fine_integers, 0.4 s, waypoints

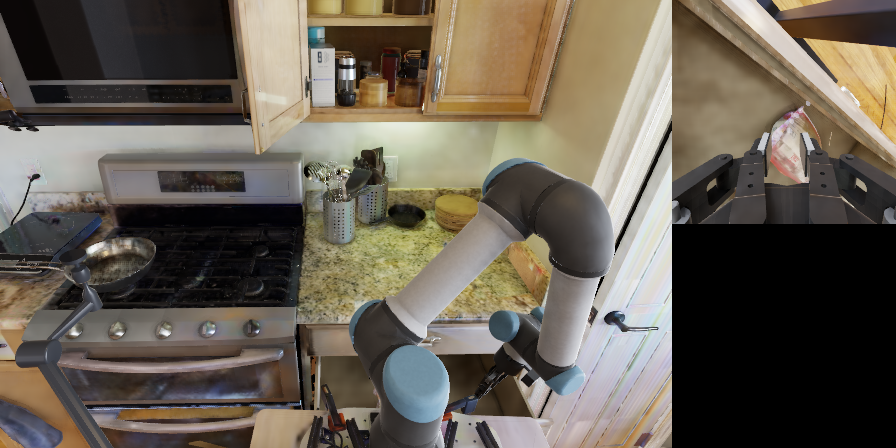R 254 -282 -169, -9 44 -89, -60 69 40, 26. Camera -446 150 820, 86 -1 -52, -1 -100 0
25392,-28179,-16899,-9842,28337,7018,2628

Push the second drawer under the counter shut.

15674,-39335,-14356,-1477,34122,5003,0
